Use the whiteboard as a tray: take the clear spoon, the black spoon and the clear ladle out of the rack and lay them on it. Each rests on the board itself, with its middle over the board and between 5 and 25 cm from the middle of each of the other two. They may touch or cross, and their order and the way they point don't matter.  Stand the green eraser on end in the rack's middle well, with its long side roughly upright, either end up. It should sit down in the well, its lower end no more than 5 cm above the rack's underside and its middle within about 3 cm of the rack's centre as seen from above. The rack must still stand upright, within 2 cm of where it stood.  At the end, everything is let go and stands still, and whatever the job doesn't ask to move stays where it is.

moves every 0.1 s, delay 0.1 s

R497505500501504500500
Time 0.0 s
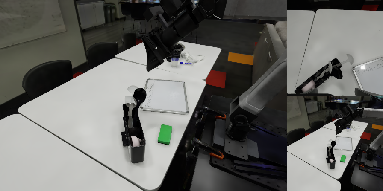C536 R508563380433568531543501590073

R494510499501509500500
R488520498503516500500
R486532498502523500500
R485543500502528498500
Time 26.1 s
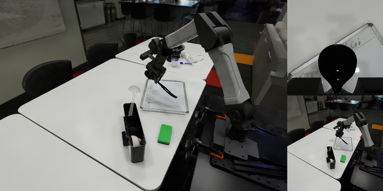C536 R521621448474591531564492577013

R520539513487479487490
R519538509487480488490
R516531501488484490490
R514528496489486491490
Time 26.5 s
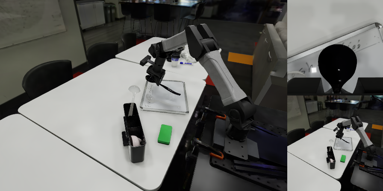C536 R525631457480596520549492587013

R512525495490488492490
R510523496491490493490
R510523496492491494490
R511521494492493495490
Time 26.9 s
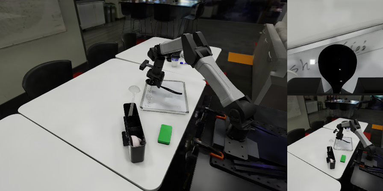C536 R527636459484598513539495592013

R511518494493495495490
R509517494494497496490
R507517494495498497490
R506518493496498498490
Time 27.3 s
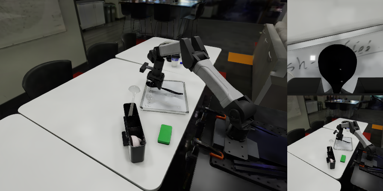C536 R528639459486599509535497594013

R506519493496499498490
R505517494497499498530
R505516494497499498530
R505516494497499498528
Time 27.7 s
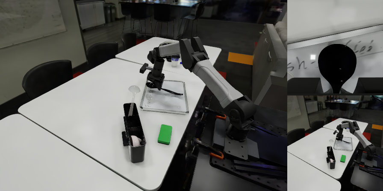C536 R528640459487599508534497594025

R505516494497499499507
R505516494497499498500
R505516494497500498500
R505515495497500499500
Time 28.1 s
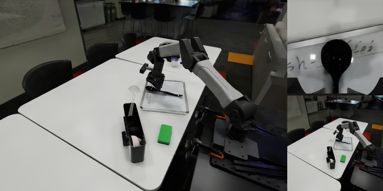C536 R528641459487599507533497594043

R504512496
R502506498
hold
R498498503
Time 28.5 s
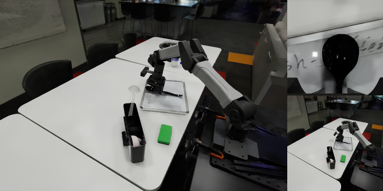C536 R530645457489599504534500594043

R497497503
R498497502
R498497502
R498497501
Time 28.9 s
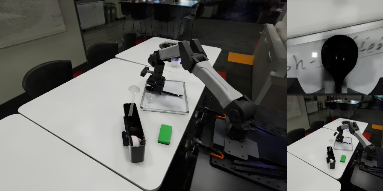C536 R530645457488599505534499594043

R499497501
R499497501
R499497501
R499497501
R499497501
R500497501
R500498501
R500498501
R499498501
R500498501
R500498501
R500498501
R499498501
R500498501
R499498501
R500498501
R500498501
R497487505503500501500
R495475510505500502500
R492453515508500504500
R489431520511500506500
R489424509513503507500
R490426495512507507500
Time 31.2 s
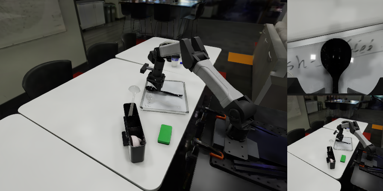C536 R528637460485598510534496594043

R491448475511511507500
R489473467511515507500
R485491461512517507500
R481495463514519508500
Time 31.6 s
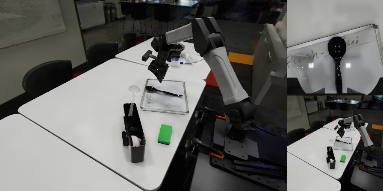C536 R529620451480596519542491590043

R480490470517521510500
R481482476519522511500
R482477479520523512500
R483478478520523511500
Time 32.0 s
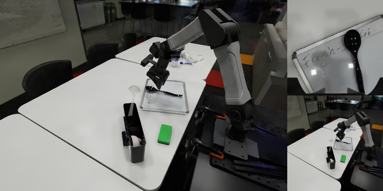C536 R525620435478593530555486582043

R484482474518523511500
R486485471517523511500
R488486469516524511500
R489485469516525511500
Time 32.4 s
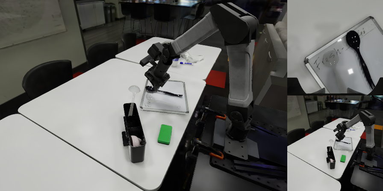C536 R521616423476585547569481570043

R487485470517526511500
R487485470517527512500
R486487471518528512500
R486489472518529513500
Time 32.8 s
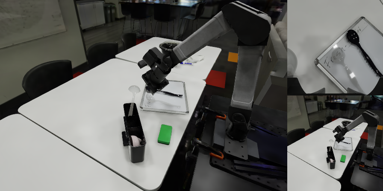C536 R516613410479576561582479554043

R483490475518530513500
R482491478518530513500
R479495484518531512500
R476499488517531511500
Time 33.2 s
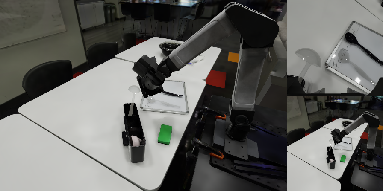C536 R507610400484564576594485532043

R474503495517530509500
R475504499517528508500
R476506505516526507500
R480508508516524505500
